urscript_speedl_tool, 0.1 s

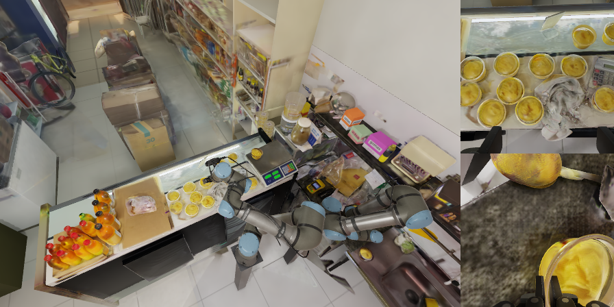R 940 1658 618, 4 87 50, 6 -50 86, 8. L -97 1104 717, -20 88 43, 91 1 41, 88. Camera 1529, 0 77 64, 100 0 0

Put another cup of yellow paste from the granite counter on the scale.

speedl(in_tool([0.001, 0.010, -0.016, 0.00, 0.00, 0.00]), a=5) # right
rq_move(232) # right
speedl(in_tool([0.000, 0.000, 0.000, 0.00, 0.00, 0.00]), a=5) # left
rq_move(0) # left
